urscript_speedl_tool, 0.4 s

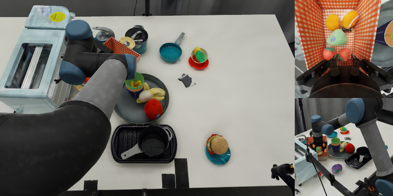R -210 740 466, 0 100 -1, 79 0 -62, 48. Camera 811, 0 89 46, 100 0 0

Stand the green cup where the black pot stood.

speedl(in_tool([0.022, 0.031, -0.137, -0.28, 0.34, 0.52]), a=5)
rq_move(0)
